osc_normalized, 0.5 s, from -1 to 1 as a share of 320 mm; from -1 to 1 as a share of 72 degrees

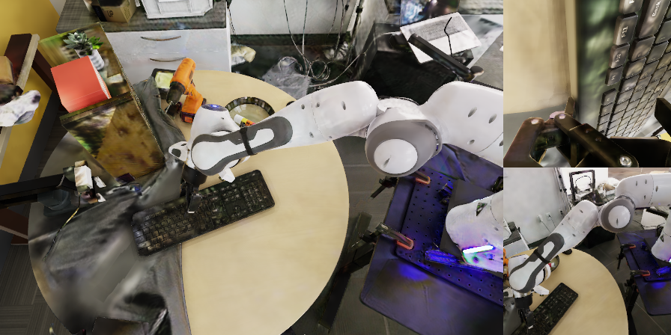R 759 267 28, 5 62 -78, -70 58 42, 85. Camera 431 450 915, 21 -41 -89, -89 -45 0

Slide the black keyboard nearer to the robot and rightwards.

[-0.106, 0.112, 0.000, -0.013, 0.012, 0.130, -0.94]
